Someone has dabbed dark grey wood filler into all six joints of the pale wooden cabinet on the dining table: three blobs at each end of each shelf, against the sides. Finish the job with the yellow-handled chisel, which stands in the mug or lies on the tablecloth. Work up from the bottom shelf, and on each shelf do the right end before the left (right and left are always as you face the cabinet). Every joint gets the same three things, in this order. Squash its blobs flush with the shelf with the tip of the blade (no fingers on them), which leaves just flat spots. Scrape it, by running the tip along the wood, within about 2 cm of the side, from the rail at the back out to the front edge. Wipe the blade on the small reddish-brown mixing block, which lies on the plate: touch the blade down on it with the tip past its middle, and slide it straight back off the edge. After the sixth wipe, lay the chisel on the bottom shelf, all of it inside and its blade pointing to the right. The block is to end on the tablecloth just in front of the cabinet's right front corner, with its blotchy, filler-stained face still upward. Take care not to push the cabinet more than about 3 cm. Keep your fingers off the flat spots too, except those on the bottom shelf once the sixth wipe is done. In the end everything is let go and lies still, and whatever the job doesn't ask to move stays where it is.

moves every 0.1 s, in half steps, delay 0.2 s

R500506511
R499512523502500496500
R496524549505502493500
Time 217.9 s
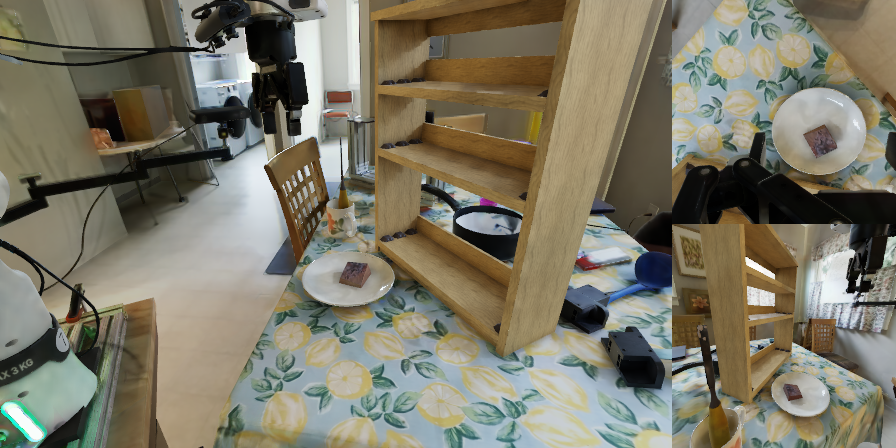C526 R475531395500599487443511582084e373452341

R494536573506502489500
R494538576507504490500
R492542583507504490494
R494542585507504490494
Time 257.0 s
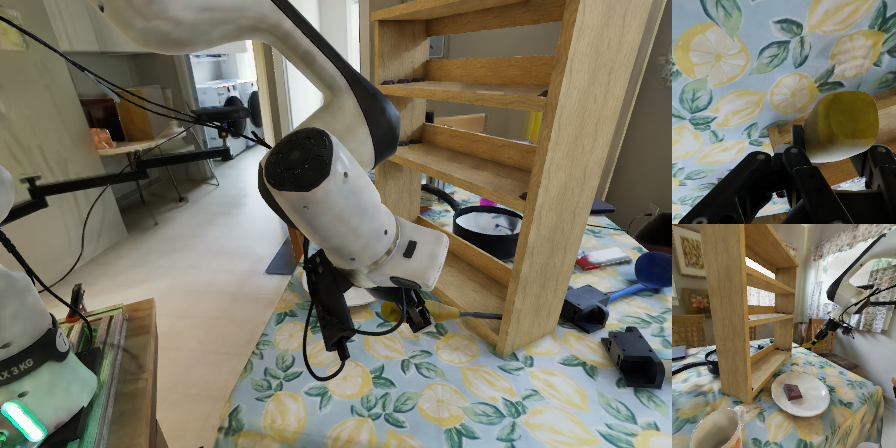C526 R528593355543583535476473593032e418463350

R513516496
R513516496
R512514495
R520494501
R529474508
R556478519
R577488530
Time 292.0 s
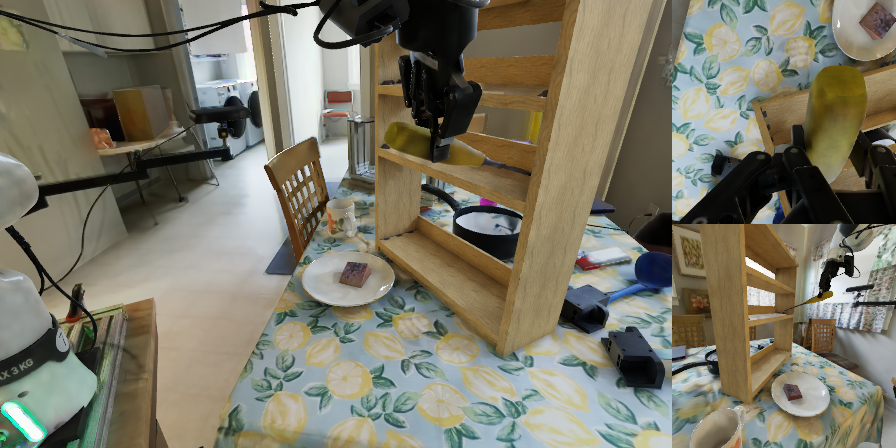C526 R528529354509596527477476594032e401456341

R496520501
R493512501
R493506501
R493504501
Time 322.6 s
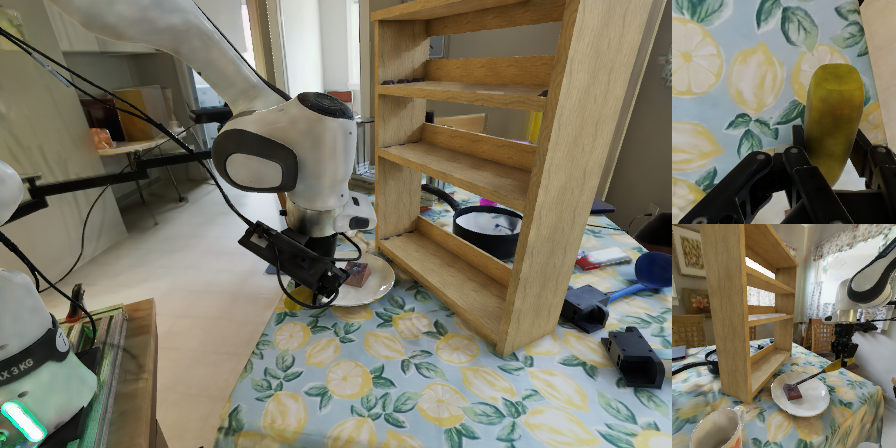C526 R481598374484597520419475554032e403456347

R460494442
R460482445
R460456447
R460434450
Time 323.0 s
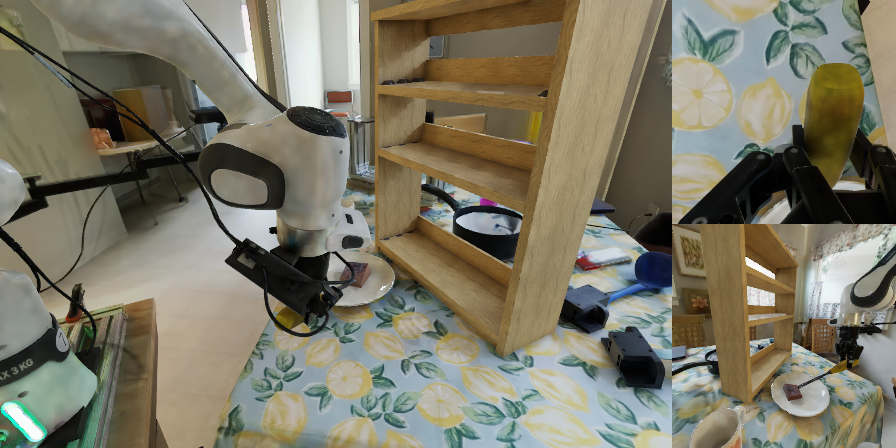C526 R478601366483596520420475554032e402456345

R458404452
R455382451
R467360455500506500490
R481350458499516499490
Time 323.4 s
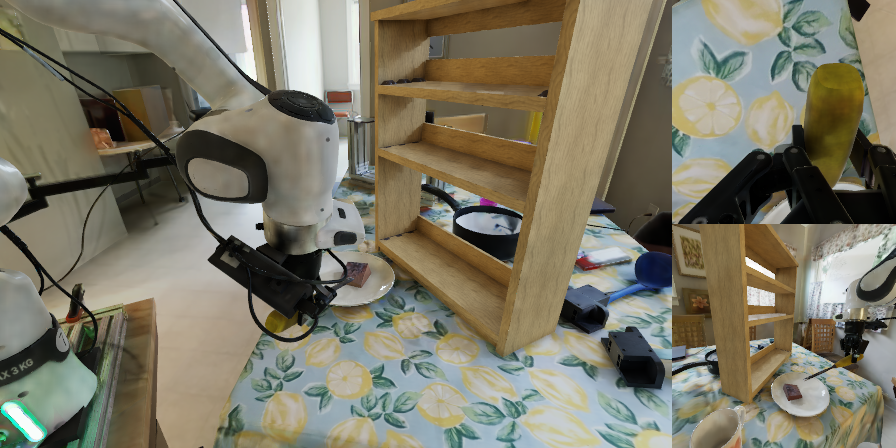C526 R476594360485597521419476554032e395454342

R500346465499526499490
R517346471497530500490
R528350474497534503490
R535356476497536503490
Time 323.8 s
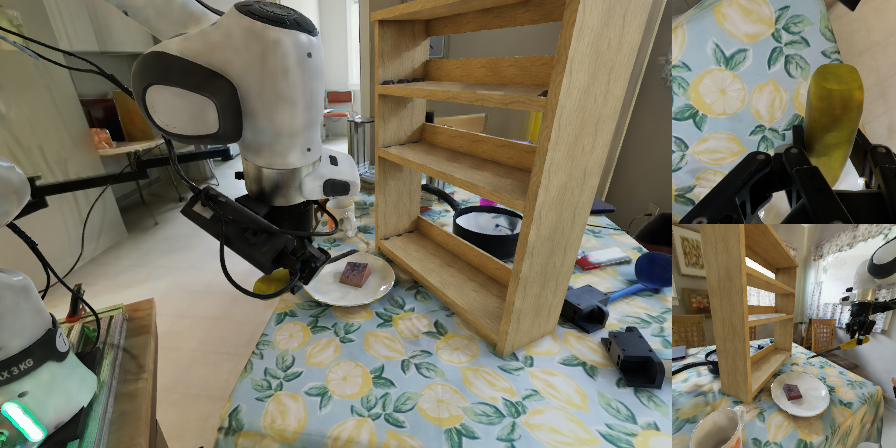C526 R477573356489596525423476559032e380452339

R541358476497536503490
R541360476498538504490
R539358478498538504490
R535356479498540504490
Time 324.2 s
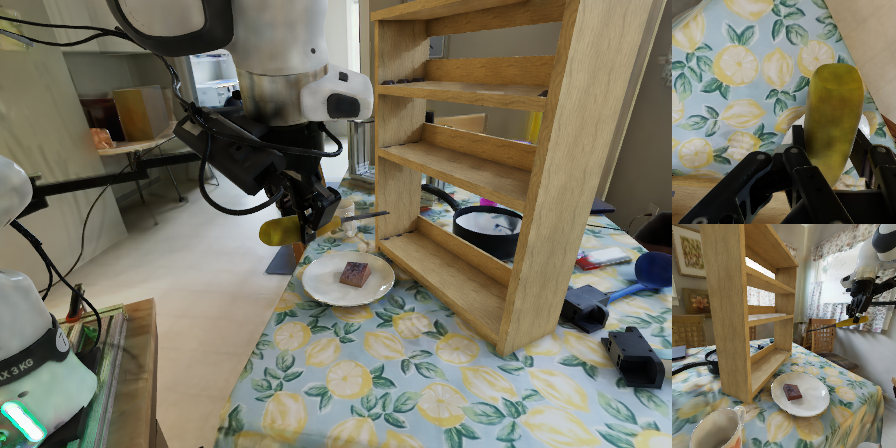C526 R485552354496596528433477570032e373453338

R529352479500540506490
R524350478500540506490
R519348477501542504490
R515348475501542504490
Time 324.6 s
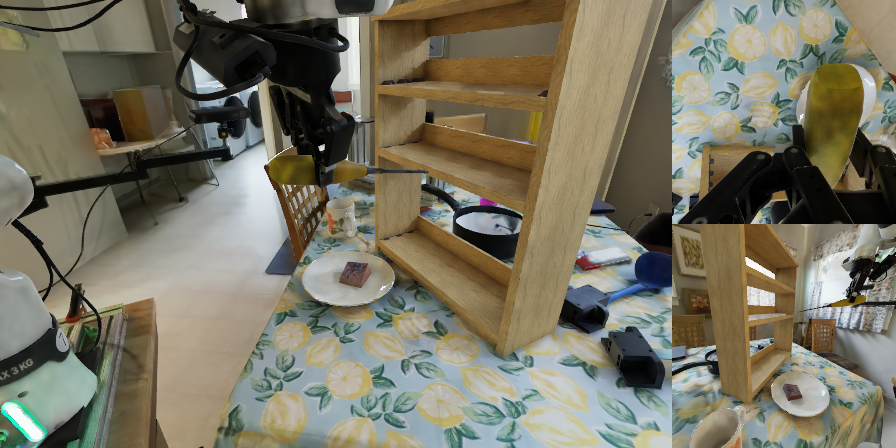C526 R492531352502596529446476581032e371453338

R512350475501542504490
R512350475501542504490
R533384486501536504490
R553418495503528506490
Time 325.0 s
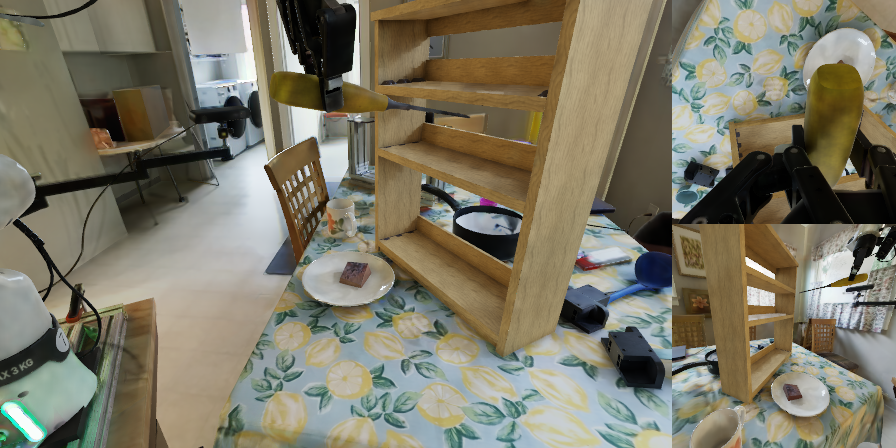C526 R496509349509595530462475589032e371453338

R555454501501520507490
R564488504498514510490
R561506507497510511490
R555510509498508510490
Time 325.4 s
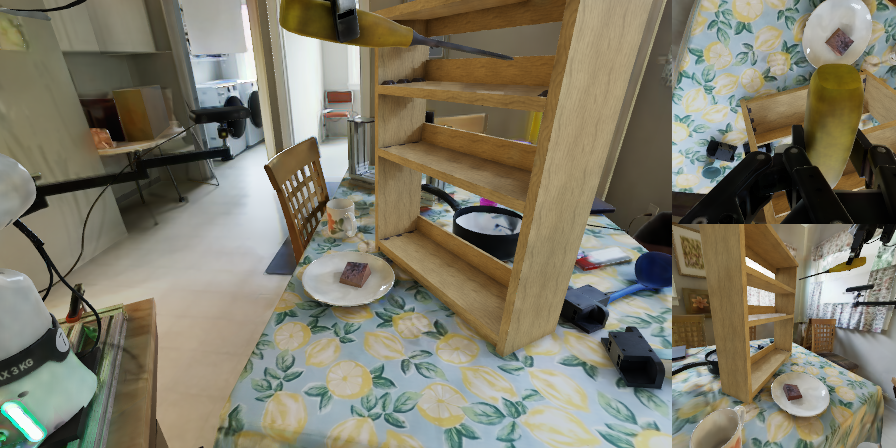C526 R502495349515594530473474593032e374453338

R548506511498506510490
R535502509498506507490
R527498505498506507490
R521496505500504506490
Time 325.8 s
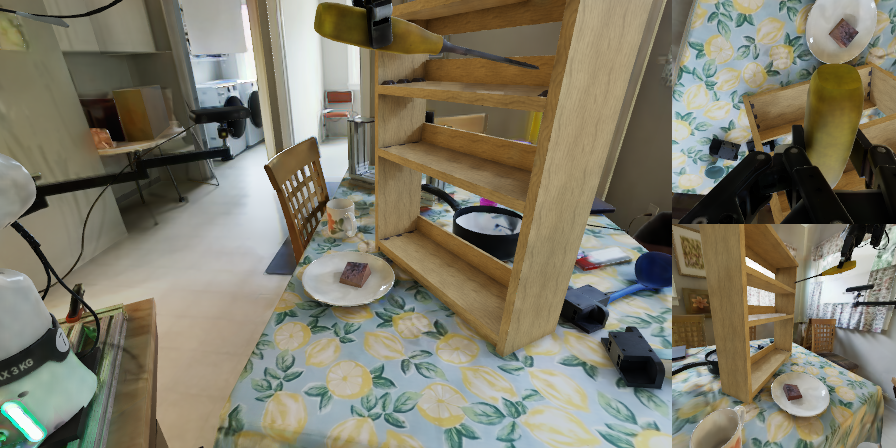C526 R509497350514594530475474593032e382452339

R518496505498504504490
R517498506498504504490
R518500508497504506490
R518500508498504504490
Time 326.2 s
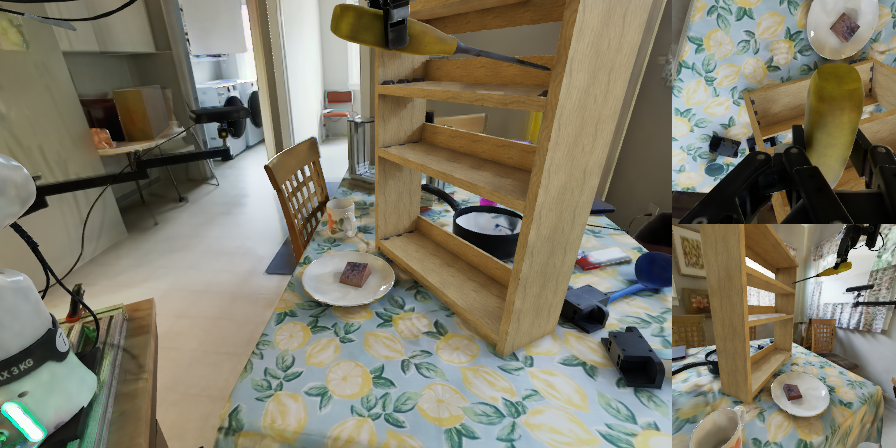C526 R514497350514594530475474593032e386453339

R515500505498506504490
R510498502500506506490
R506496500498506504490
R503496500498506504490
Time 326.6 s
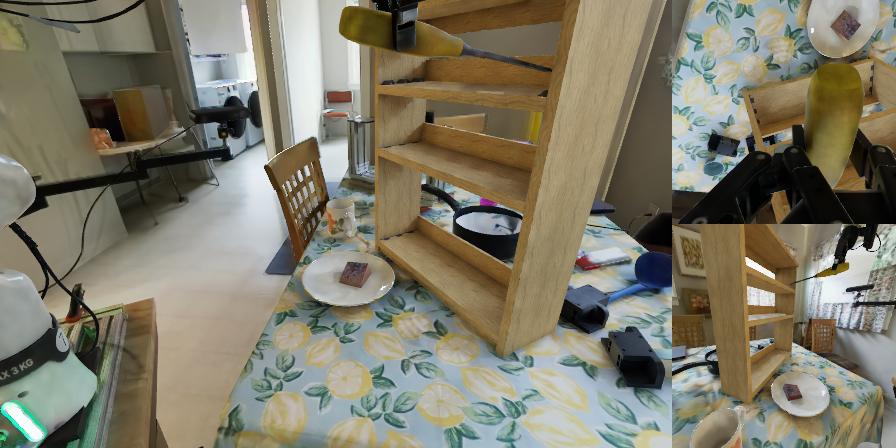C526 R516498351513594530474474593032e388453339

R500496500498506504490
R500496500498506504490
R500498500498504504490
hold
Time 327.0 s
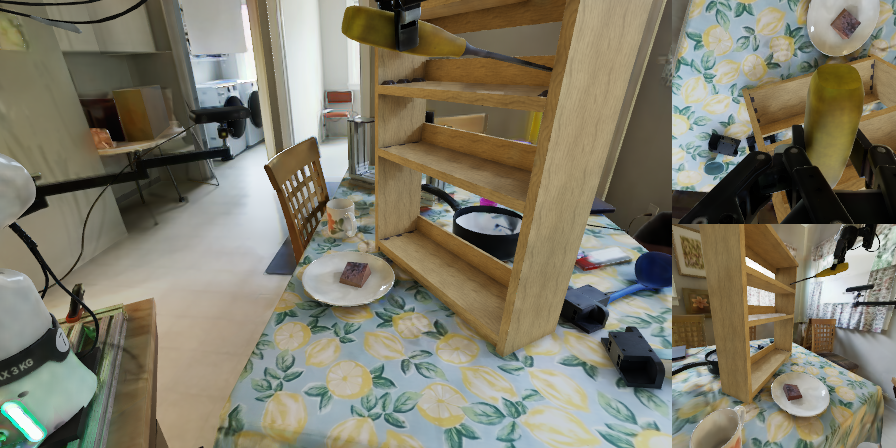C526 R516498351513594530475474593032e389453339

R499502496
R497502494
R497500494
R499500496
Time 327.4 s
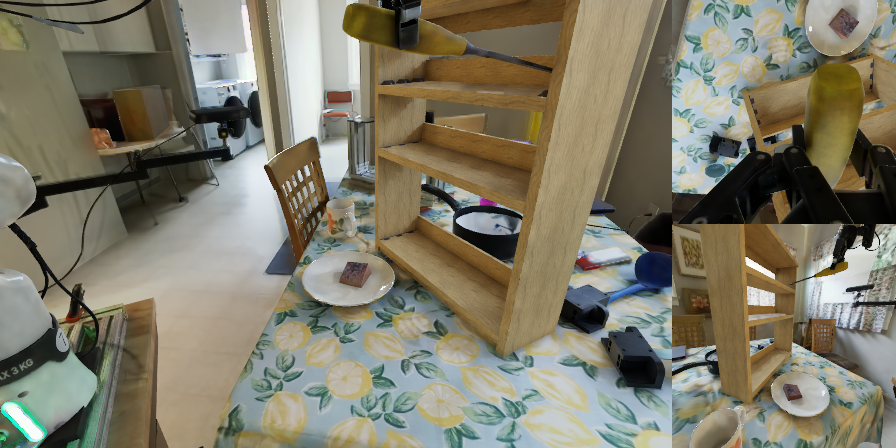C526 R516497352513595530477473594032e390453340

hold
hold
hold
hold
hold
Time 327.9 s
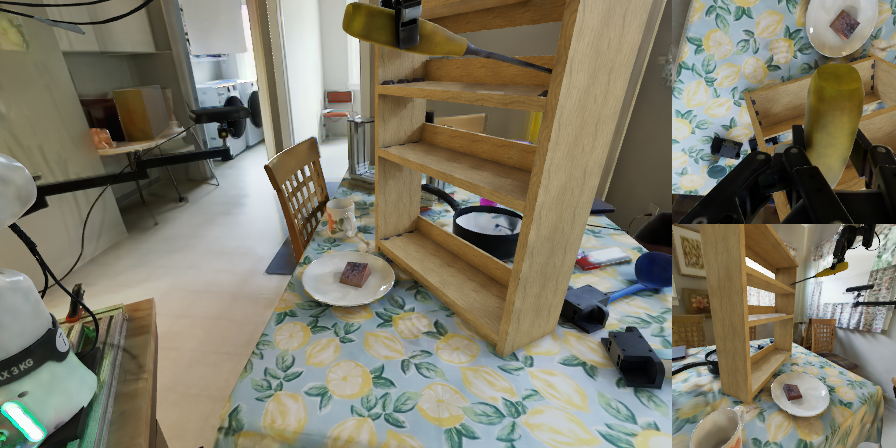C526 R516497351512595530477474594032e390453340

hold
R500514494
R503526489
R502534490
R503540494
R501544499
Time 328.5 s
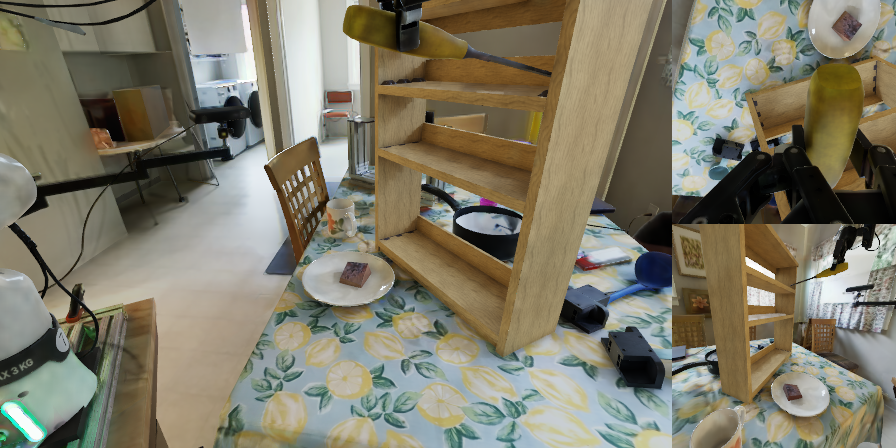C526 R516498351511595529478474594032e390453340

R503548500
R500538500
R500528500
R497516500
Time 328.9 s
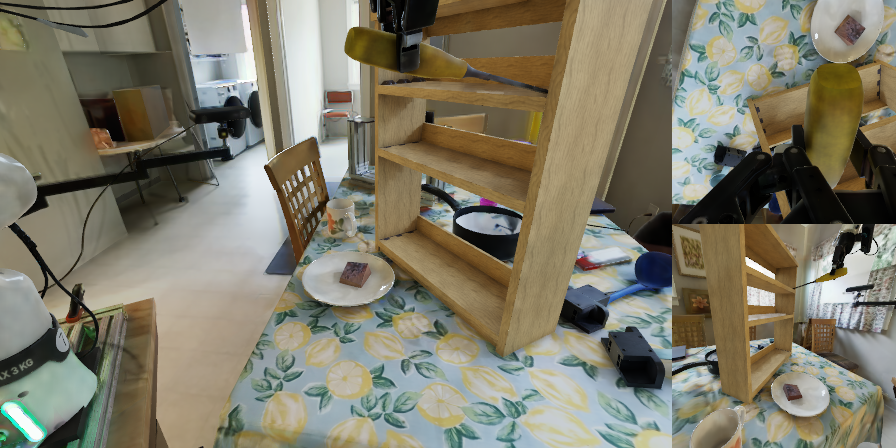C526 R516503350510595529479474594032e391453340

R497510500500500494490
R496508498500500494490
R496508498500500494490
R504488504500500494490
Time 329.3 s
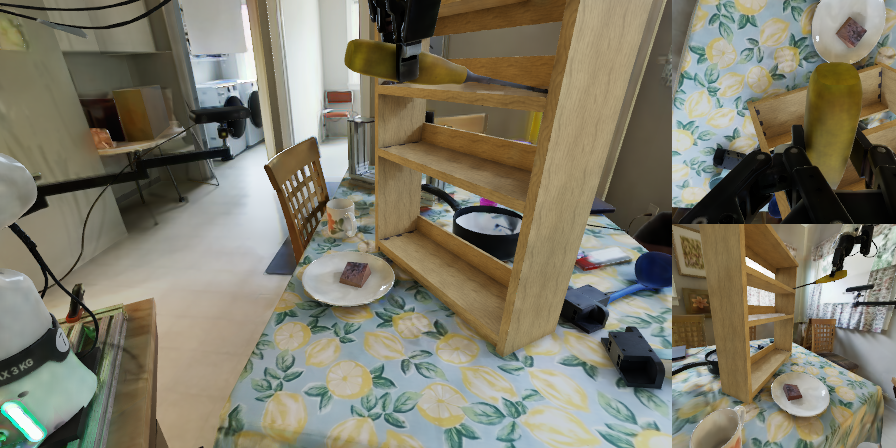C526 R516505350509595529478474594032e391453340

R514470509500500494490
R540472520500500494490
R565482532
R572498537
R557518529
R537528517
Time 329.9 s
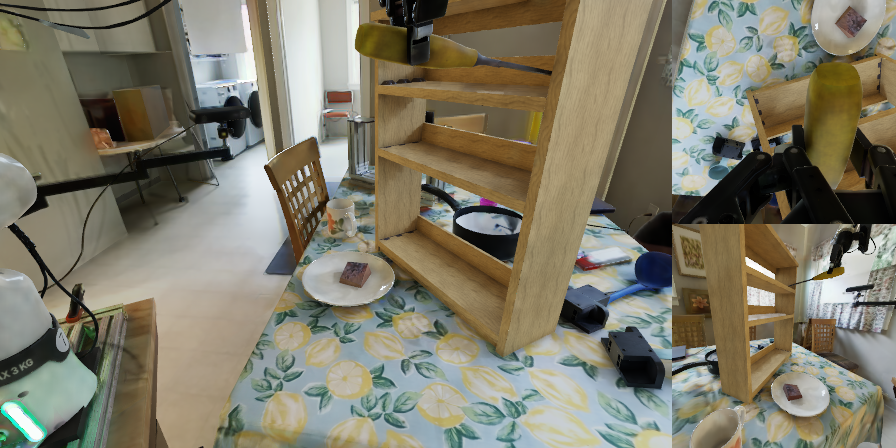C526 R520501352512595528477475594032e393454340

R517532506
R504530502
R500520500
R497516500503502494490
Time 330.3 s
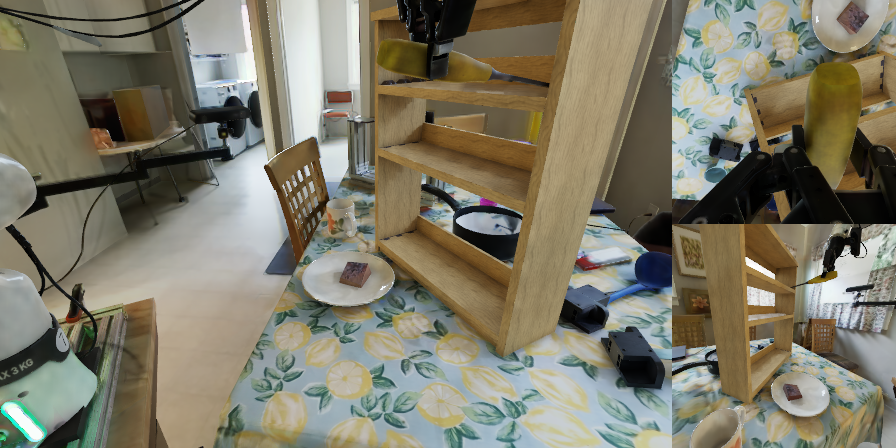C526 R525505355510596528477475594032e399455341

R497510500503500494490
R496508501503500494490
R494506500503500494490
R494506500503500494490
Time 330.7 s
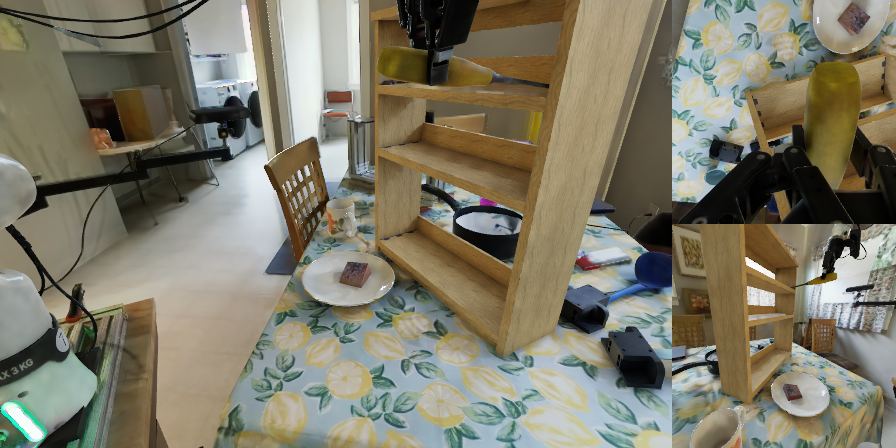C526 R525507355509596528478475594032e400455341

R503486506503500494490
R512468510503500494490
R539472521503500494490
R564480534
R573494538
R559514532
R537526523
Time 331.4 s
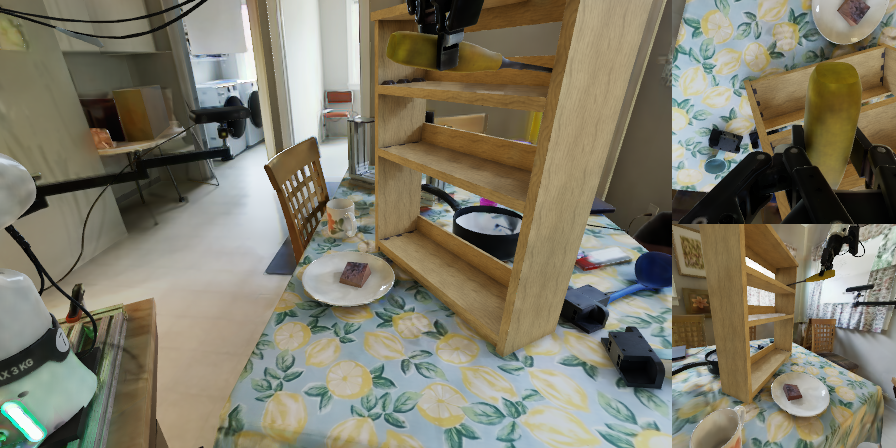C526 R529503356512595528477476594032e402456341

R515532513
R501532507
R498520507504502496490
R497514506504502496490
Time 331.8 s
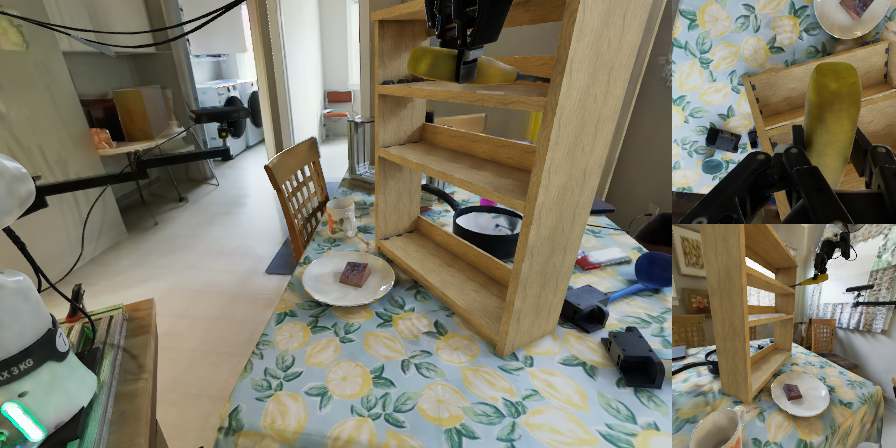C526 R534507358510596527477476594032e408458342

R498508504504502496490
R497506503506502495490
R497504503506502495490
R494504503506502495490
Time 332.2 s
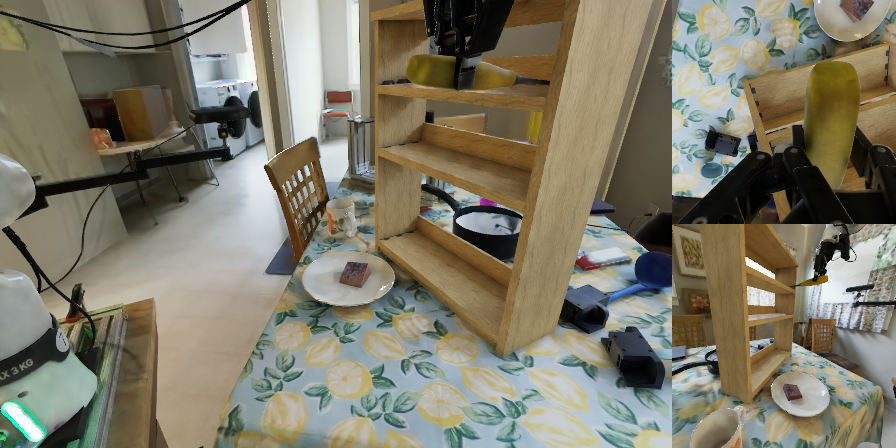C526 R534509359509596527477475594032e409458342

R518504513506502495490
R540504526506502495490
R539504524505502493490
R533504521503502494490
R521502516504502496490
R511500512504502496490
R500498506504502496490
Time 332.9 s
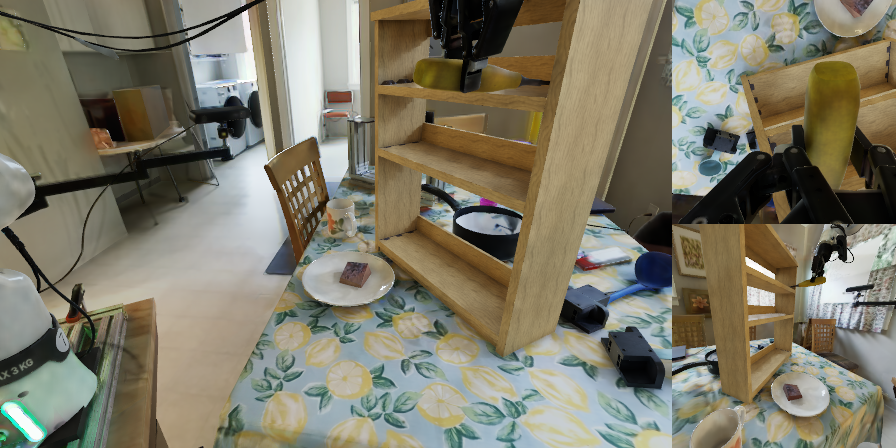C526 R536510360510596527477476594032e410459342

R489498502504502496490
R468500494504502496490
R448502485504502496490
R427504477504502496490
R412506469505502493490
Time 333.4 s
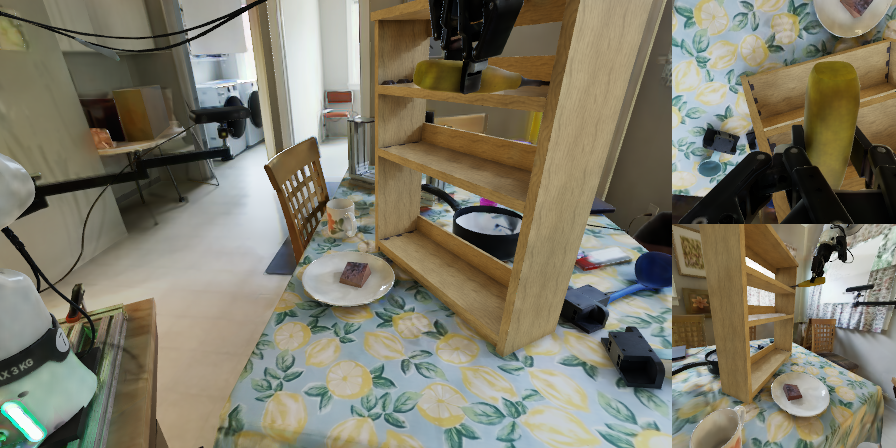C526 R536510360509596527477475594032e410459342

R404510466505502493490
R398512463503500492490
R398514463503500492490
R398516463502500493490
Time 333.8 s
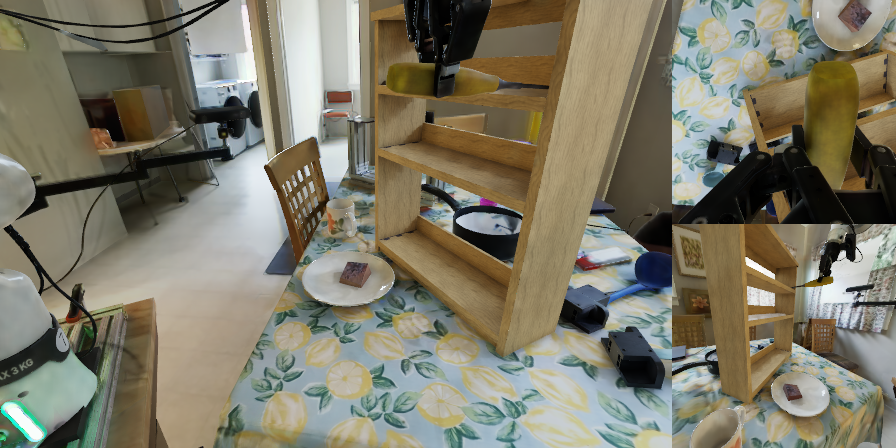C526 R526510356509596528478474594032e401456341

R397516462502498493490
R397516462502498493490
R396514460502498493490
R394512459503498492490
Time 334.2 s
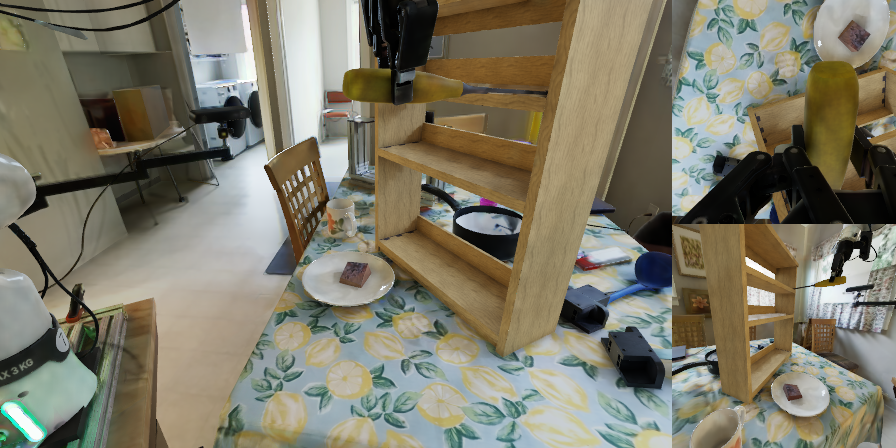C526 R514511351509596528479474594032e388453340

R392524469502494493490
R391538478499488496490
R406542489499486496490
R423562508497480500490
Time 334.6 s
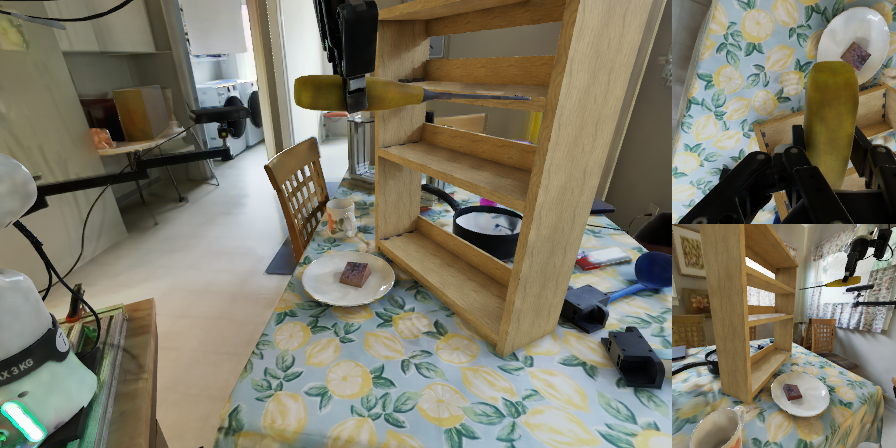C526 R501512345509596528478474594032e376452339

R438578519497474503490
R455578522497474503490
R463586531496470504490
R470590536493468504490
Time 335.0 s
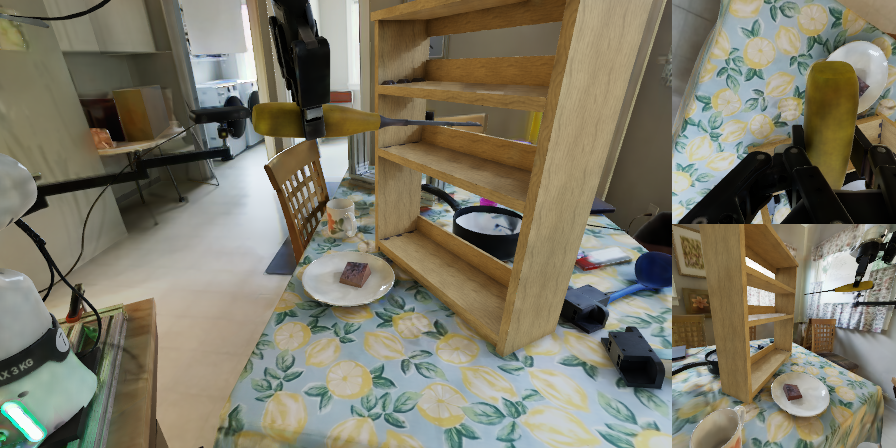C526 R490519345503596527471475592032e369453338

R476580533493470501490
R480586535494470503490
R481590536493468504490
R486580532494470503490
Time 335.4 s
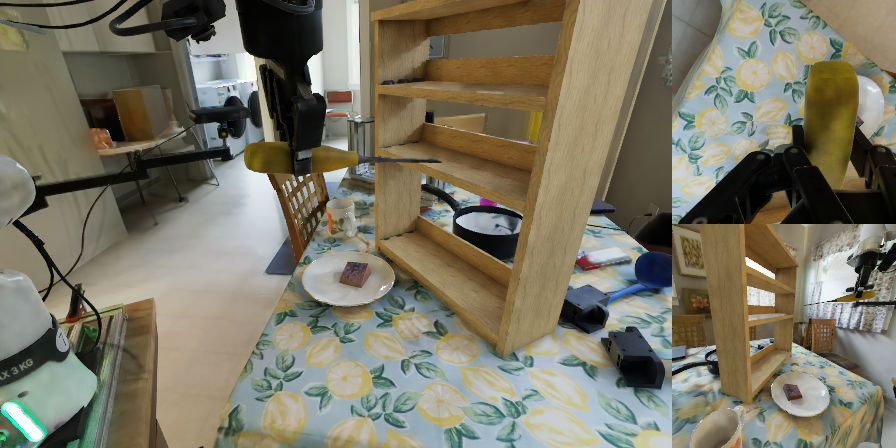C526 R486529349496597524461477589032e369453338

R487586536496470504490
R488588541494468505490
R490580536496470504490
R493584539496470504490
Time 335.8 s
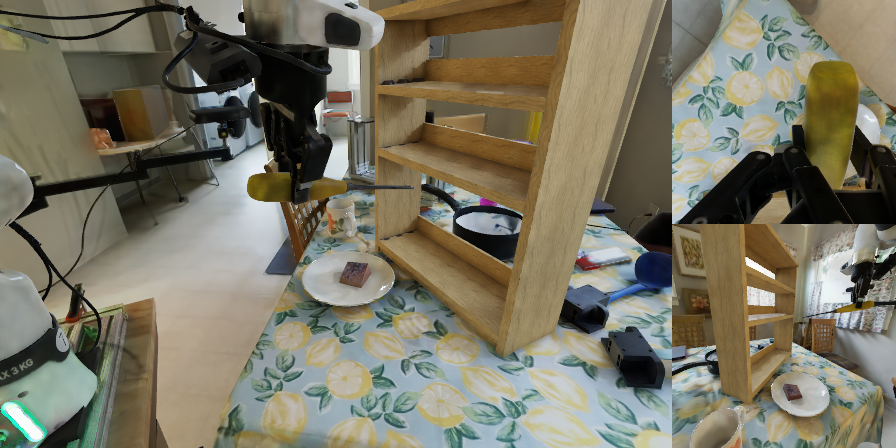C526 R483539353488597519450478584032e373452339

R493588542494468505490
R493582539496470504490
R494586544494470505490
R497588547494468505490
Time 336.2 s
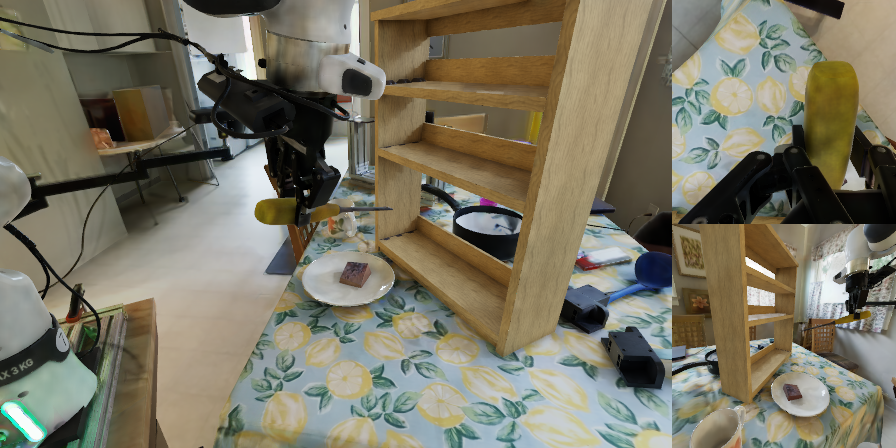C526 R482550359481597514440477577032e379452340

R497582544496470504490
R498586548496470504490
R499586550496470504490
R501582548494470505490
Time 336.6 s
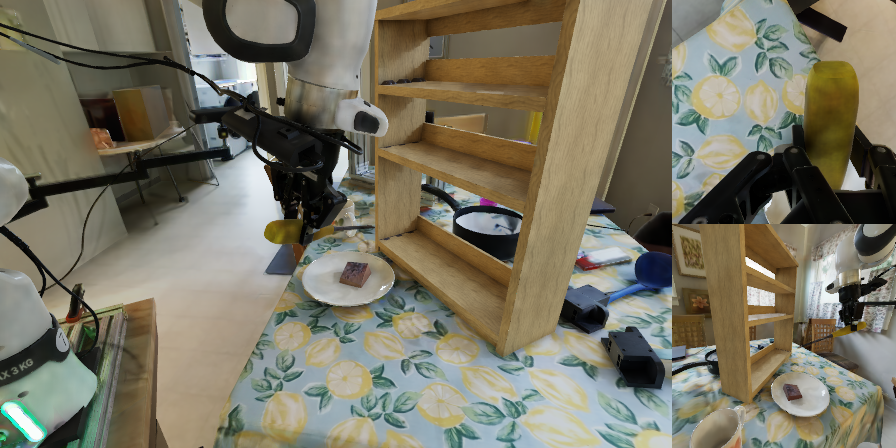C526 R481563366474596506430477568032e388453343

R505580544496476504490
R511572539499482501490
R513564532500486500490
R510552523500488500490
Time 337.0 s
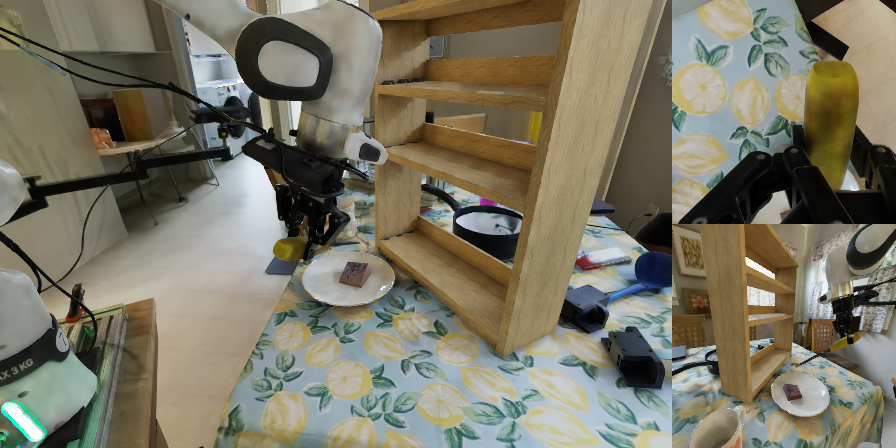C526 R480574373470595499423476560032e397455346

R509542519501490499490
R509534516501492499490
R507530513503494497490
R507526510503494497490
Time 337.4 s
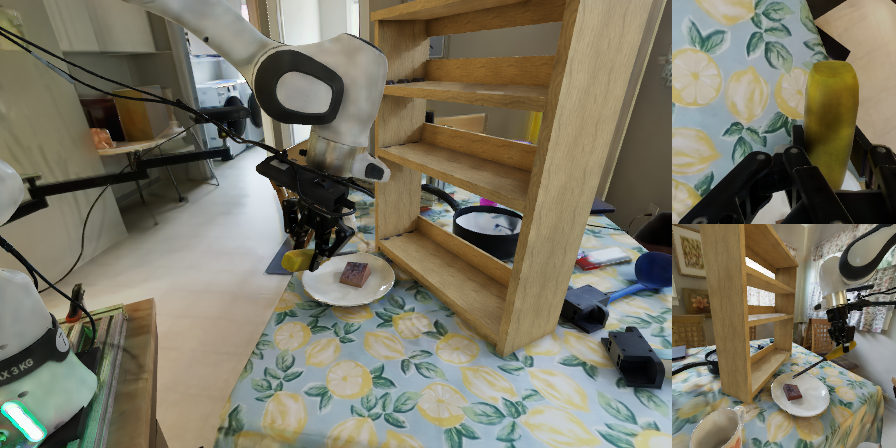C526 R481581377468595497421475557032e403457349

R504524510503494497490
R504524510
R502524511
R501520510
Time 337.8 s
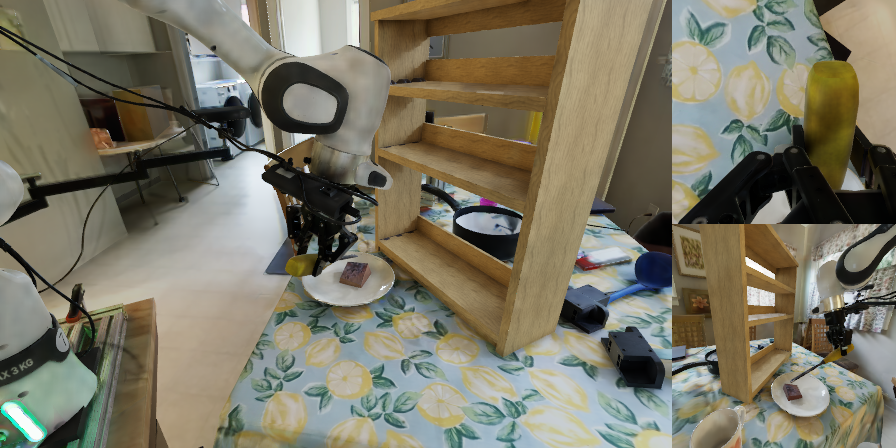C526 R482584378468595497421475556032e406458350

R501514507
R501510507
R501506504
R500506506
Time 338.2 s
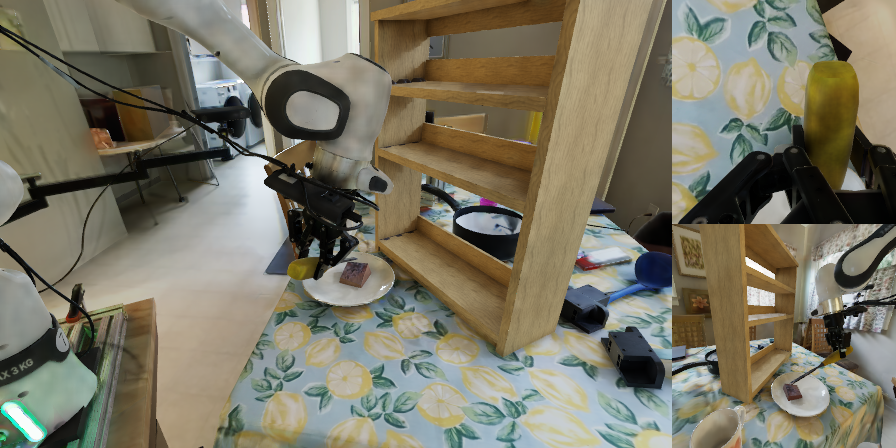C526 R483586378468595497421475555032e408458350

R498506504
R497506503
R496506501
R493504498
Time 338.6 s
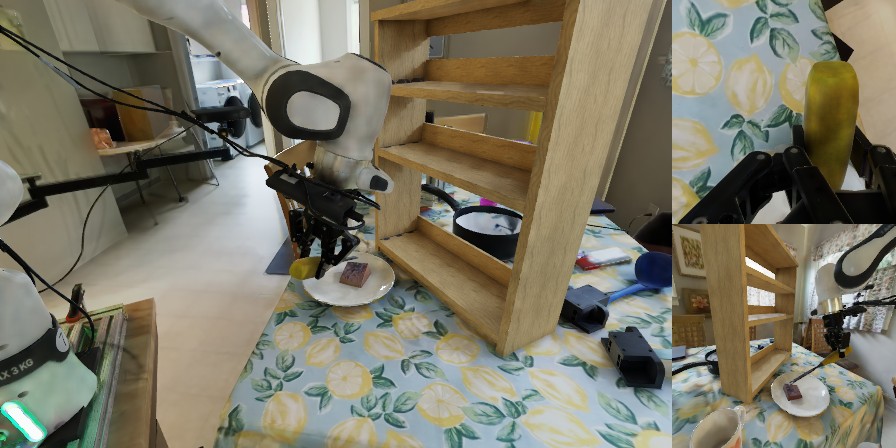C526 R483587379469595497420475555032e408458350

R494502497
R494500497
R497498497
R497496500
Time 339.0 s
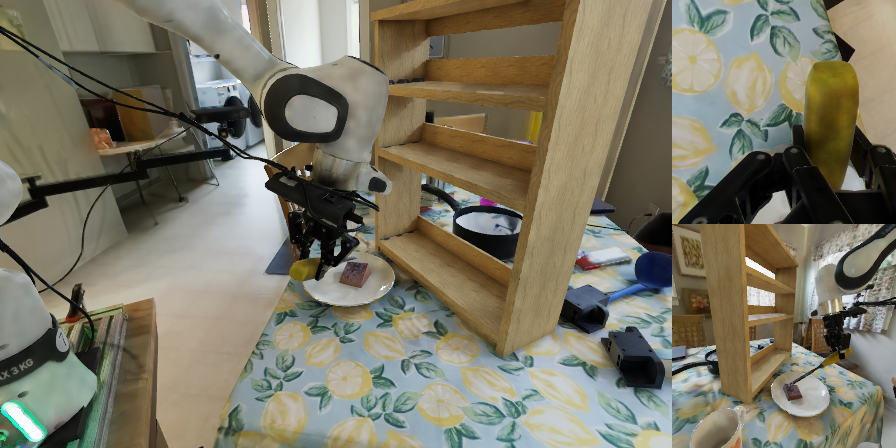C526 R483588379469595497419476554032e408458350

R499496501
R497494503
R497494503
R504508499
R510522496
R503542492
R493562490
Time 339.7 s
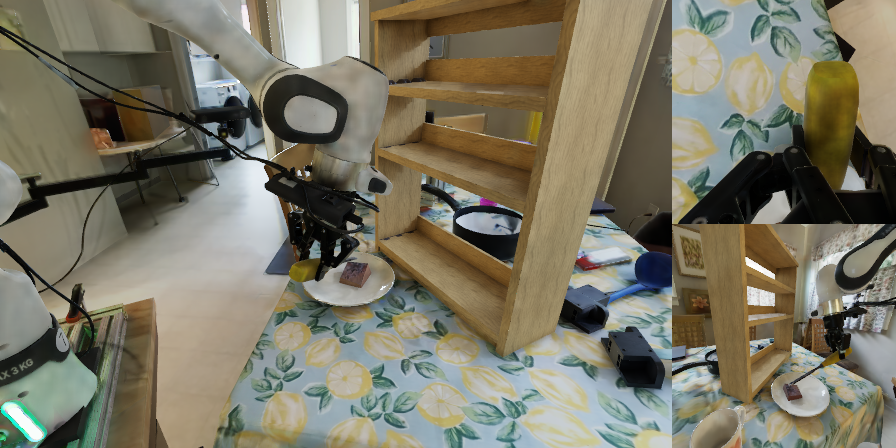C526 R483588379470595497419476554032e408458350

R492556491
R495542494
R500524497
R504512499
